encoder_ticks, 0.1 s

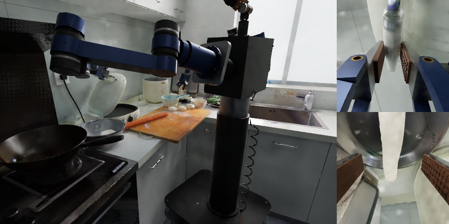R joints -11 42 -66 -97 -50 44, 714 -465 109, 44 -4 -90, 10 100 0, 69. L joints 15 15 -89 -10 -22 21, 675 299 327, 63 -68 -37, -7 44 -90, 20. Camera -453 883 490, 66 -68 -32, -71 -70 0
1924,2527,1302,947,1481,2545,69,2224,2215,1032,1931,1803,2287,20

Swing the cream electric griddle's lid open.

1924,2527,1302,947,1481,2545,70,2252,2199,1022,1792,1776,2403,0
